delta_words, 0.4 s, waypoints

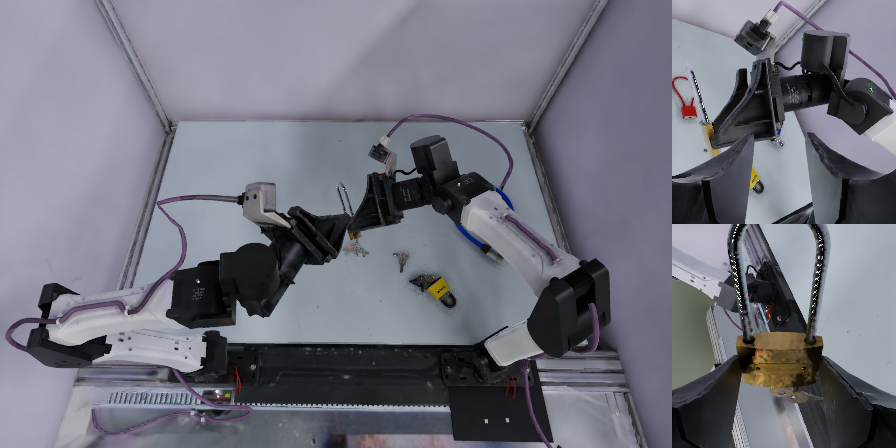R 39 712 419, -92 40 1, 35 79 50, 57. L -6 569 345, 47 3 88, 67 -66 -33, 36. Camera 966, 0 86 51, 100 0 0

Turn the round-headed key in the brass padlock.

R left 38 down 92 near 42 tipaway 11 ccw 19 tipright 34 close 41 L left 66 up 36 tipnear 1 ccw 1 tipleft 7 close 1
